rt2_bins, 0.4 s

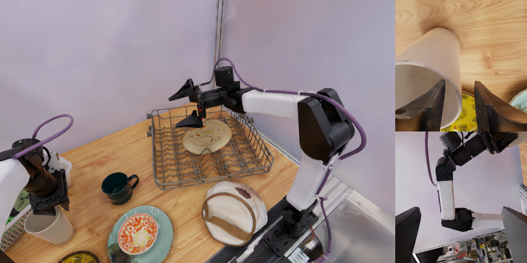R 404 -140 303, 40 91 -14, -28 -2 -96, 83. L 411 263 123, 31 3 -95, -12 -99 -7, 30. Camera -47 89 684, 60 -41 -68, -57 -82 0

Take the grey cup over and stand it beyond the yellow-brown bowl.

0 128 128 128 128 128 128 1 117 122 188 115 108 136 7
